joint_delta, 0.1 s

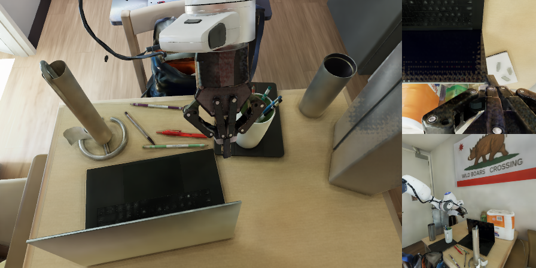R joints 0 37 2 -88 -1 161 -5, 844 32 278, 57 5 -82, -9 100 0, 0. Camera 1013 -17 667, -45 2 -89, 6 100 -1

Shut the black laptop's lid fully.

R479589524619508515471500
